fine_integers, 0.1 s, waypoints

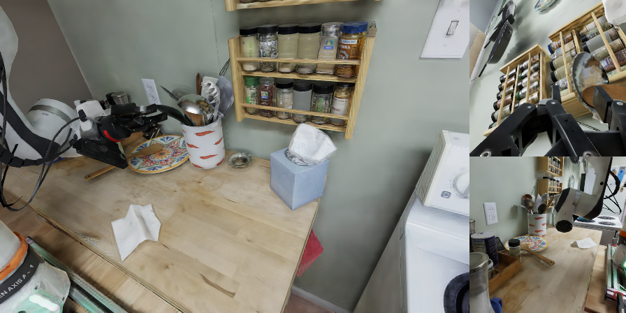R 410 -85 277, 40 -88 28, 61 3 -79, 40. Camera 34 -547 513, 69 44 -58, 48 -87 -8
41005,-8535,27670,1382,15212,-17648,3996

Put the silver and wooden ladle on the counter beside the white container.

41687,-9679,27931,1421,15168,-17607,2815
